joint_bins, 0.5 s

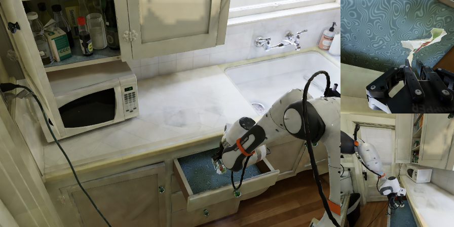R joints -43 42 12 -122 -12 181 -11, 559 -291 -67, 33 -7 -94, 23 97 1, 21. Camera 158 572 1075, 46 -58 -68, -78 -62 0

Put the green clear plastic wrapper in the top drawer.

129 129 127 129 127 127 128 1
